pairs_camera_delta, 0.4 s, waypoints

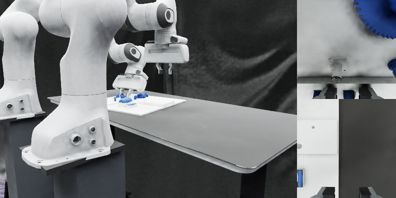R 69 -115 1015, 0 98 18, 81 10 -58, 27. L -126 -19 1281, -33 90 -29, 81 10 -58, 24. Camera 235, 0 -98 -18

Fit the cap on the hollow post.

R: position x=+0 y=+0 z=+0 grip=+1 | L: position x=+5 y=-30 z=-10 rotation rx=+2.2 ry=+0.0 rz=-1.4 grip=-1
